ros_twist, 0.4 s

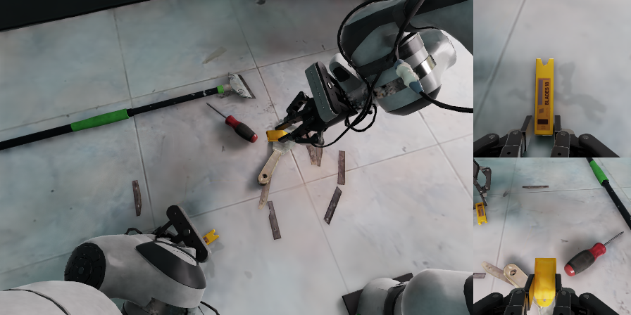R 440 -199 108, 8 73 -68, 99 -10 1, 27. L 249 95 14, 9 -24 -97, -94 -34 0, 30. Camera 148 -5 755, 38 -10 -92, -28 -96 -1

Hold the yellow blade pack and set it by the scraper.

right_twist: {linear: {x: 0.000, y: 0.000, z: 0.000}, angular: {x: 0.00, y: 0.00, z: 0.00}}
right_gripper: {position: 0.000}
left_twist: {linear: {x: -0.001, y: -0.001, z: 0.003}, angular: {x: 0.00, y: 0.00, z: 0.00}}
left_gripper: {position: 0.014}
